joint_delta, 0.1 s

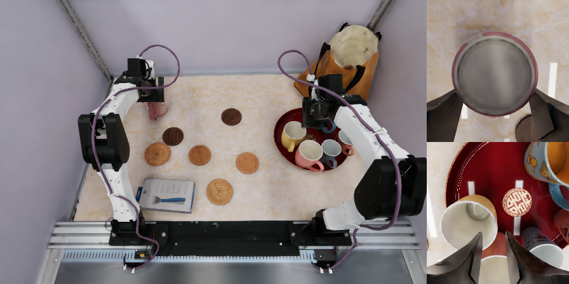R joints 2 88 71 -41 2 2, 362 -296 140, 51 0 -86, -1 -100 0, 30. L joints -1 119 98 -29 -1 1, 528 309 101, 63 2 -78, 0 -100 -3, 80. Camera -107 17 855, 49 4 -87, 1 -100 -4

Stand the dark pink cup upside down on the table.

R501499500505496501501 L500500500499500500461
